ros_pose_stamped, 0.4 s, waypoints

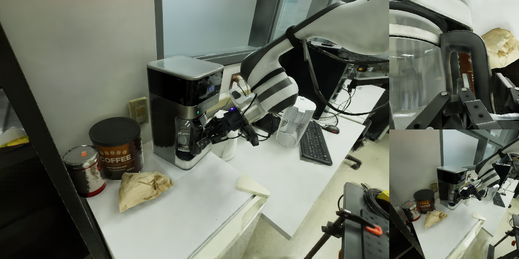R 692 70 273, 55 61 -58, -69 72 10, 36. Camera 419 514 658, 46 -69 -55, -80 -59 7
pose: {position: {x: 0.6921, y: 0.0698, z: 0.2726}, orientation: {x: -0.309, y: 0.832, z: 0.213, w: 0.408}}
gripper: {position: 0.0362}

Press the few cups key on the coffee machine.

pose: {position: {x: 0.6457, y: 0.0063, z: 0.3458}, orientation: {x: -0.309, y: 0.812, z: 0.182, w: 0.461}}
gripper: {position: 0.0358}
